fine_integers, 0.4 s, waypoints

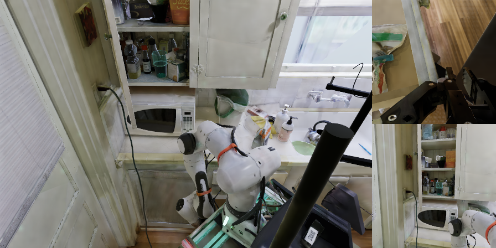R 109 -34 -397, -50 -40 -77, -57 82 -5, 19. Camera -235 494 940, 60 -51 -62, -65 -76 0
10876,-3407,-39686,7251,-23709,3265,1924

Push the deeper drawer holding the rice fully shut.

15713,-7910,-40753,9697,-23859,5214,1987
